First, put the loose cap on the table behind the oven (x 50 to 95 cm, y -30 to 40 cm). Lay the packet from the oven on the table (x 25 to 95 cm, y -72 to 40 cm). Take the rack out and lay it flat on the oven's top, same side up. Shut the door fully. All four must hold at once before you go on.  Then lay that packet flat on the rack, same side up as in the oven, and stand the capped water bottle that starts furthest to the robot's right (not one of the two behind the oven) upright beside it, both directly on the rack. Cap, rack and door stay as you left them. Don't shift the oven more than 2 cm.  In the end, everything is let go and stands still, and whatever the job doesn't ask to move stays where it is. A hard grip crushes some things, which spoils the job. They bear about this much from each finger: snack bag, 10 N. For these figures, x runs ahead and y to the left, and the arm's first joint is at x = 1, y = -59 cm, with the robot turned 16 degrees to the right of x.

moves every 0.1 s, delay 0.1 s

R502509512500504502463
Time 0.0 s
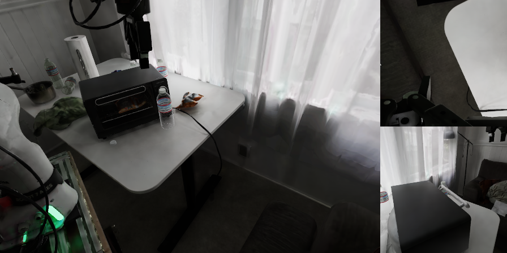C539 R461556382492599487454508588087e365484331

R505518523501508505463
R507527535501512507465
R507523532501510506475
R509523535501511506485
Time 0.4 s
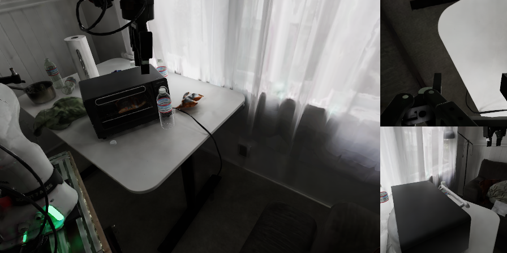C539 R461562387487598488460506592056e369483334

R509522538502512507494
R510523542502514507500
R509517534501511506500
R504518536501513507500
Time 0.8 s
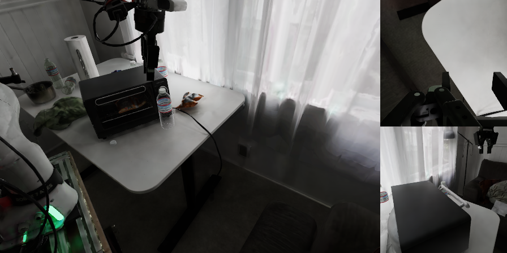C539 R463570396480597491470503595050e378482339

R498520539502516508500
R495518538502516508500
R486518535502517509500
R477517533502519510500
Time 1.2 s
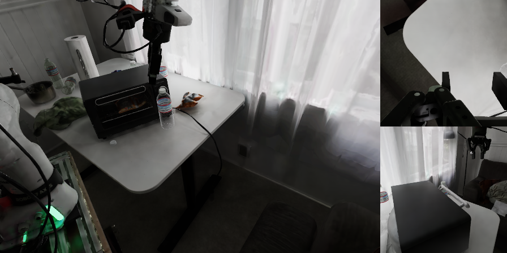C539 R461576405471596496484500599050e385481343

R478512527502517508500
R470509521502517508500
R462507516502517508500
R457506513502517508500
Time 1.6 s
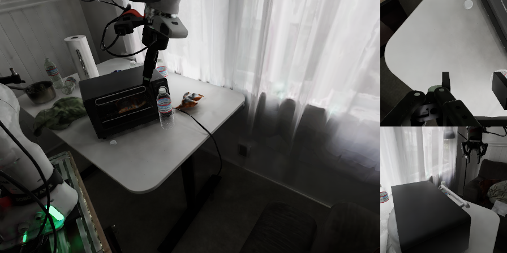C539 R454580412461592502500498600050e386481344

R451505510502517507500
R448503508502517506500
R446502507502518506500
R459500504502514504500
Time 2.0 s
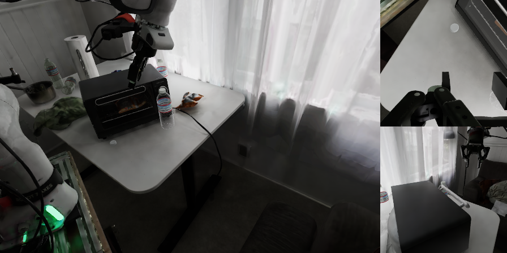C539 R441582416453588509516498599050e382481342

R460502503502514504500
R458505504502515504500
R452508506502516505500
R461507505501513504500
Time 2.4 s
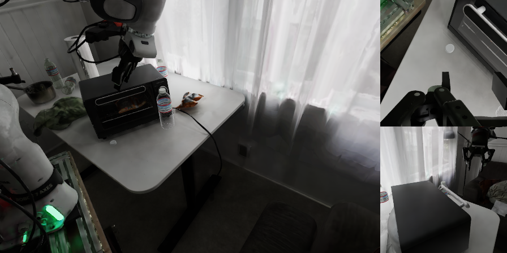C539 R430584417449585516528498596050e375482338

R462512505501513503500
R463517506502513504500
R459522507502514505500
R467518504501512503500
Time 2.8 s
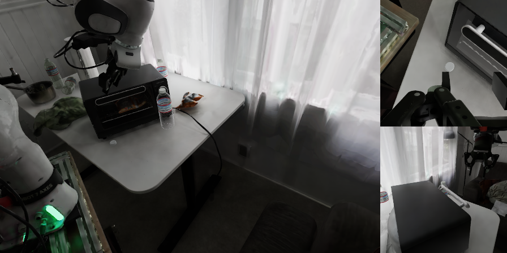C539 R419589419446581523538499593050e370483335

R471523504501511502500
R474527505501510502500
R473534506501510503500
R479527505501508502500
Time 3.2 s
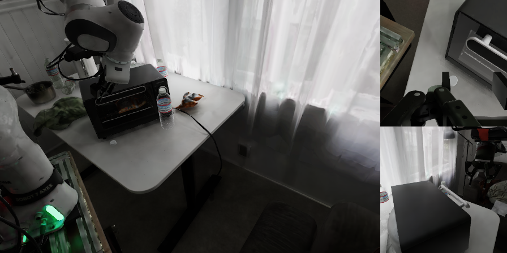C539 R412597420446579528546500589050e368483334

R484532505500506501500
R488536506501505501500
R489543507501504501500
R491535506
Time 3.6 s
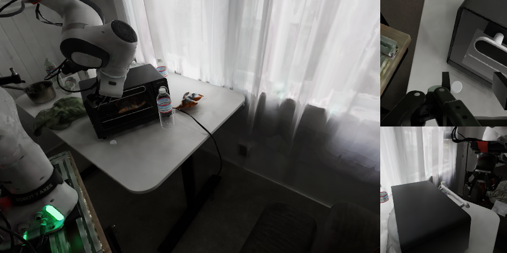C539 R408607421447579531551500586050e371483336

R494538506
R497541507
R498547508
R497538506
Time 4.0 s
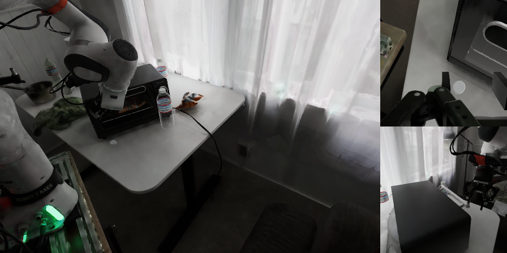C539 R407618422447579532552500585050e379481343

R497541506
R498542509
R500544511
R500537511
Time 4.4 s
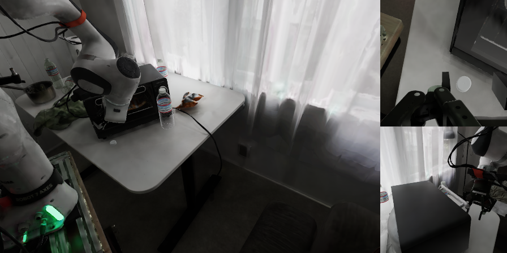C539 R406630421447579532552500585050e390482352

R500535511
R501530512
R501527512
R501524511
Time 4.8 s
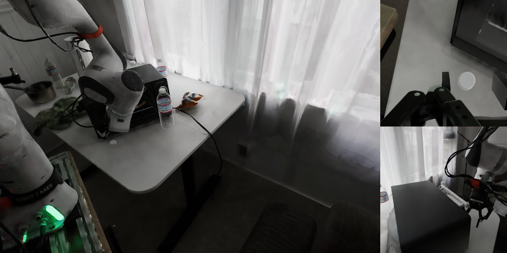C539 R406639422446578531552501585050e400485360

R501520510
R501517509
R501514508
R501512508
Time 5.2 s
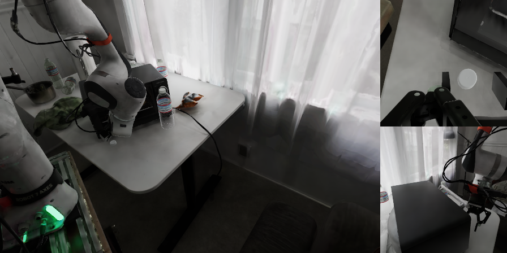C539 R405644423446578531552502586050e405487365

R501512508
R501511508
R501509507
R501506507
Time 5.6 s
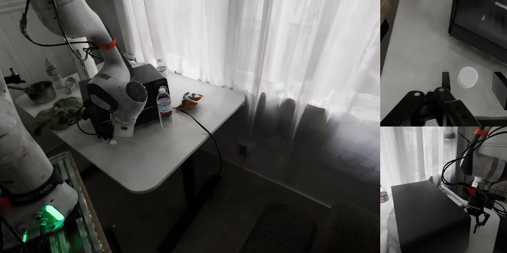C539 R405647423446578531552502586050e408489368

R501504507
R501502507
R501501506
R501501506
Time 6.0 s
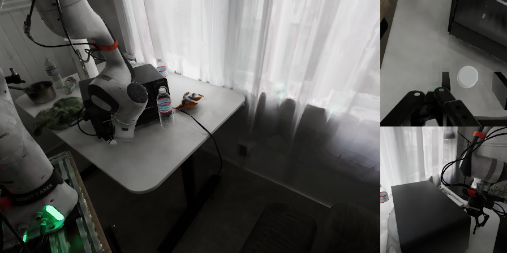C539 R406647424446578531552501586050e409490369

R500501505
R500501503
hold
hold
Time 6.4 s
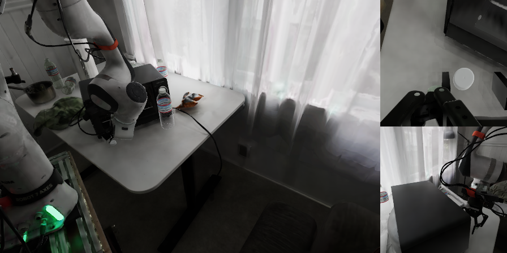C539 R405648425446578532552500586050e409490369

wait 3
R496508502
R492517504
R490520504
R490522504
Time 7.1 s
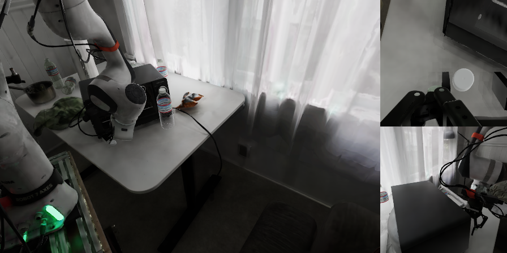C539 R404650425447578533552500585050e410491371

R494517503
R497512503
R499507503500500500460
R500503502500500500460
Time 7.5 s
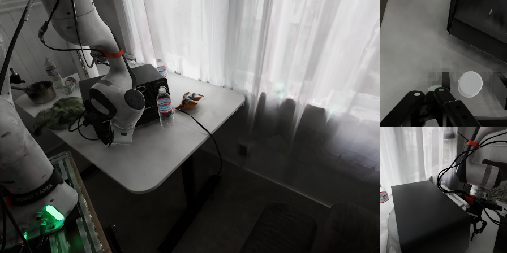C539 R402655426446578532552501585048e414494375

R500501502500500500460
R500500501500500500462
R500499501500500500471
R500499501500500500473
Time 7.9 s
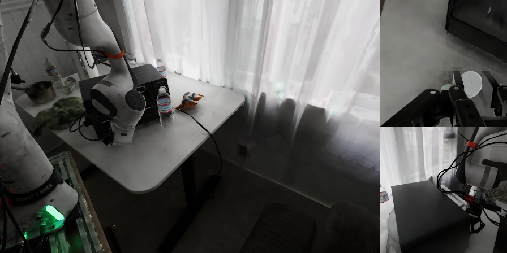C539 R403655426446578532552501585027e414494376

R500499500500500500473
R500499500500500500473
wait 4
R500496499
R501492498
R503478494
R505464490
R504466489
R501471488
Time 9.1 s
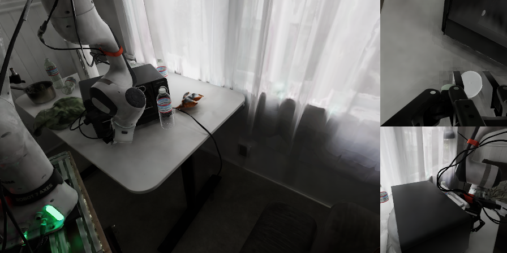C539 R404651427447579532552500585027e412492373

R499480488
R497487488
R496491489
R497493491499499503490
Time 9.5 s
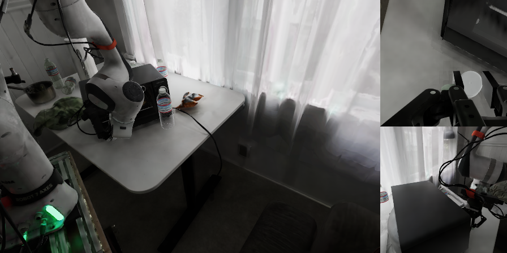C539 R404648426448579533552499585027e408489369

R498493493
R500494496
R501496498
R501498499
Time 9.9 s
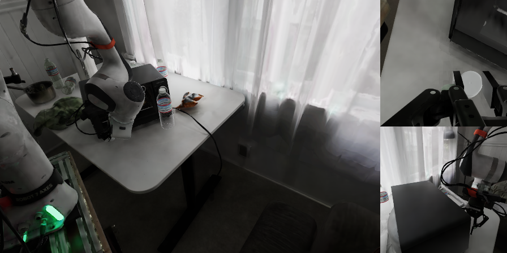C539 R404646424446578532552501586027e407489368

hold
hold
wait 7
R503483496
R505465491
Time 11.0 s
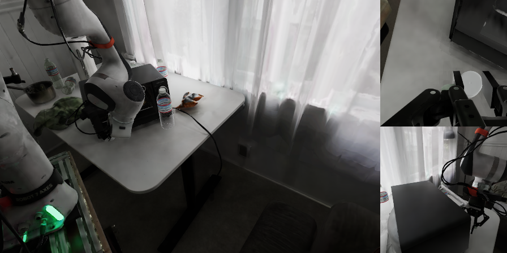C539 R404645423446578532551501586027e405487365

R508447488
R509434485
R506424486501502498490
R502418488501502497490
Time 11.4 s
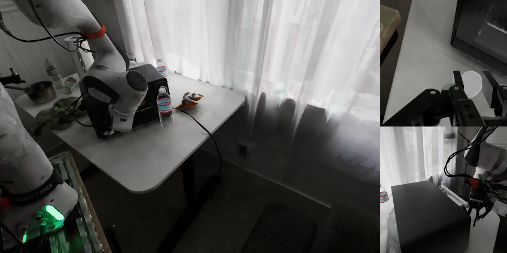C539 R407631421443577530550503586027e394484355

R500416491501502497490
R498415493501502496490
R496417498501502496490
R495419503501502496490
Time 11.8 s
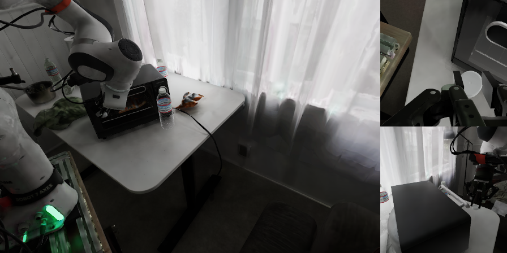C539 R407608420444577530550503586027e374483338

R490427518501502496490
R487433533500501496490
R484452544499501496490
R480469550498499496490
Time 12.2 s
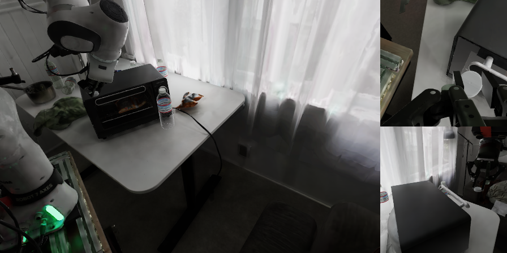C539 R404588425448580531553501585027e360486328

R478481553499499497490
R483489544
R485494548501500499490
R484498552
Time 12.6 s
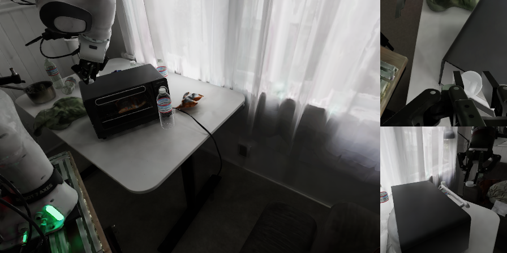C539 R399584434452583527551502586027e359486328

R481499560501501500490
R483499551
R482499553502500500490
R481499556502501500490
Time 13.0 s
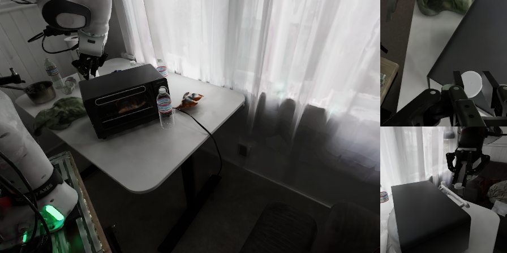C539 R396585444454585526551502586027e363485333

R479499561502501500490
R480498551
R479498553502500502490
R479499555502500501490
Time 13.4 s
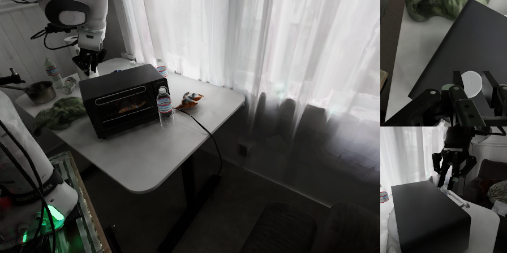C539 R392586455457587525552501586027e368483339

R478500560501500500490
R481500550
R480501551500500500490
R480501553
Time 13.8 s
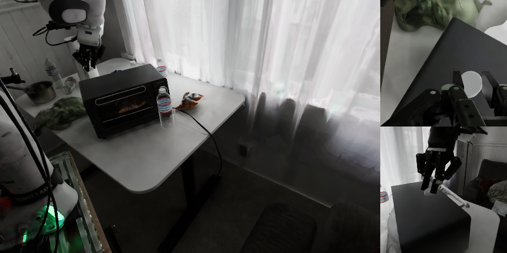C539 R387586466458588524552501585027e373482346

R478501558500500499490
R480500548
R479500550
R478501553501499501490
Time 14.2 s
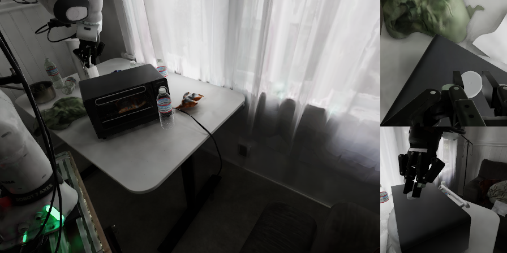C539 R384587477461589523552501585027e380482354

R476501558500500500490
R477501550
R475501552501500502490
R475501554501500502490
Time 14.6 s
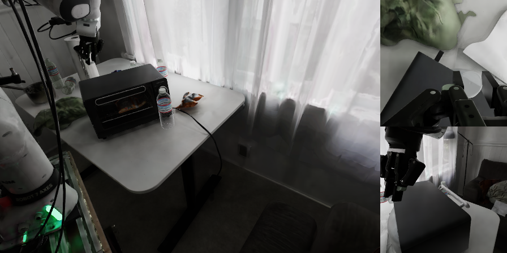C539 R380587487464591521552501585027e387484362

R473501559501500501490
R475500550
R474503551501499502490
R474505553
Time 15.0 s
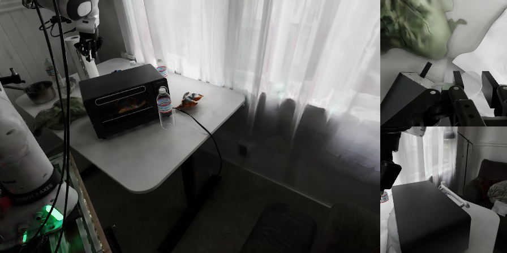C539 R376588498467592520552501585027e393487371

R472507558501500501490
R475506549
R474513548
R474519548500500503490
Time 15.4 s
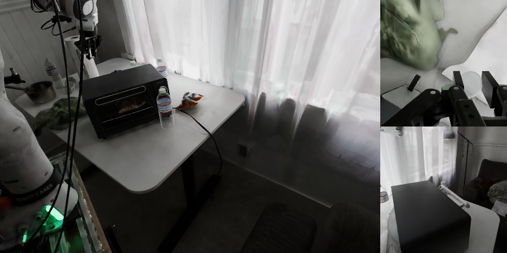C539 R372590508469593519552500585027e398492381

R473523551500500502490
R475519543
R474526540
R475532537
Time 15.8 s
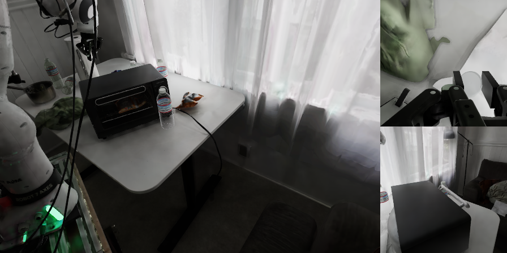C539 R368596517469593518552501585027e400499390

R475537538501500502490
R477530532
R477534530
R477537529
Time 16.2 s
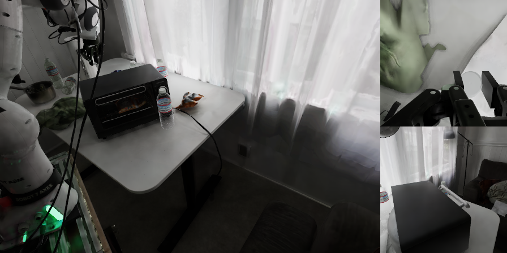C539 R364605523469594517552502585027e401505398

R478540528
R479534525
R479532523
R481528522
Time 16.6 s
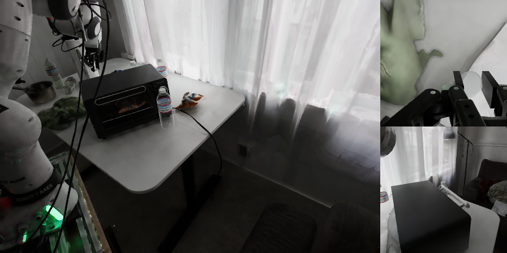C539 R362615527469594517552502585027e400511404

R482525521
R483522519
R483519518
R484517516
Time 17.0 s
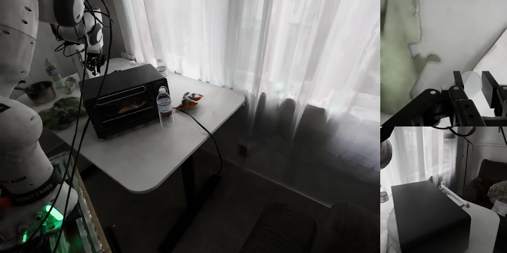C539 R361621529469593517552502585027e400516407

R484515515
R484514514
R485514514
R485514514
